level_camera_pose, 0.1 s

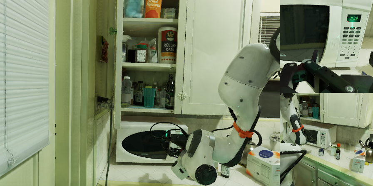R 227 339 791, 2 18 98, 100 0 -2, 88. Camera 516, 0 5 100, 100 -4 0
R557585448502518598600500498088

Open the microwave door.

R554586448500514599600500500088
